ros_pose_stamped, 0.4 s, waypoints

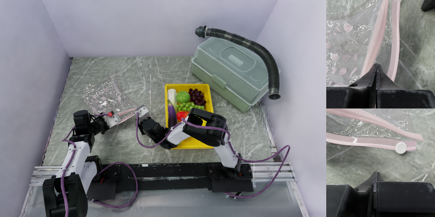R 262 122 20, 74 58 -34, 63 -78 4, 0. L 252 252 74, 70 -55 -46, -72 -52 -47, 2. Camera -206 22 942, 51 -2 -86, -2 -100 1
right_pose: {position: {x: 0.2618, y: 0.1225, z: 0.0201}, orientation: {x: -0.767, y: -0.284, z: -0.547, w: 0.179}}
right_gripper: {position: 0.0000}
left_pose: {position: {x: 0.2525, y: 0.2516, z: 0.0736}, orientation: {x: 0.698, y: -0.491, z: 0.521, w: 0.030}}
left_gripper: {position: 0.0018}

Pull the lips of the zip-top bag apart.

right_pose: {position: {x: 0.2920, y: 0.1531, z: 0.0186}, orientation: {x: -0.749, y: -0.253, z: -0.582, w: 0.191}}
left_pose: {position: {x: 0.2490, y: 0.2498, z: 0.0710}, orientation: {x: 0.696, y: -0.495, z: 0.519, w: 0.035}}
left_gripper: {position: 0.0000}
